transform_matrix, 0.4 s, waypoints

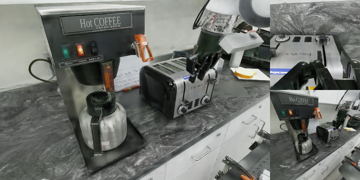R 367 195 214, 19 0 -98, 3 100 1, 39. Camera 45 635 456, 75 -44 -49, -52 -86 -2
matrix: -0.981 0.034 0.191 0.367 0.035 0.999 0.004 0.195 -0.190 0.010 -0.982 0.214; gripper: 0.039

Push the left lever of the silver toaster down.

matrix: -0.982 0.041 0.186 0.361 0.040 0.999 -0.007 0.192 -0.186 0.001 -0.983 0.225; gripper: 0.088
